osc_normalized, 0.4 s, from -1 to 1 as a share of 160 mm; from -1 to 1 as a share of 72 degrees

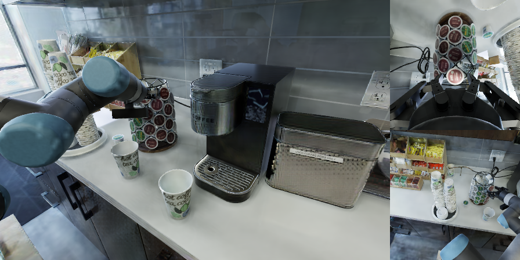R 573 -27 249, 71 54 -45, -60 80 0, 66. Camera 169 -544 457, 71 52 -48, 58 -81 -3

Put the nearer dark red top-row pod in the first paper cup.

[0.004, 0.005, -0.002, 0.003, -0.002, 0.002, 0.40]
